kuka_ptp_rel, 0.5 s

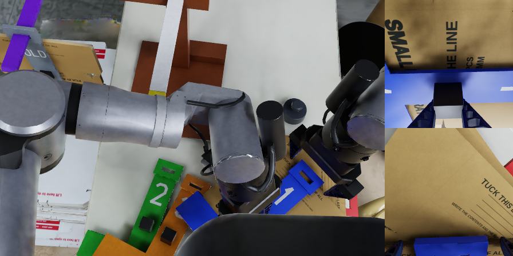R joints -61 -65 60 -107 -84 79 14, 318 -199 127, -6 7 -100, -76 -65 0, 94. L joints -92 30 -86 -98 102 60 -34, 219 -85 144, -26 -23 -94, 65 -76 0, 26. Camera 121 38 891, 36 1 -93, 3 -100 0

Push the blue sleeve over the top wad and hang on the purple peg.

R: PTP_REL {A1 0.28, A2 0.22, A3 -0.01, A4 -1.41, A5 -0.03, A6 -0.19, A7 1.29}
R: GRIP(95.0)
L: PTP_REL {A1 0.01, A2 -0.12, A3 0.21, A4 0.49, A5 0.14, A6 0.17, A7 0.37}
L: GRIP(8.9)
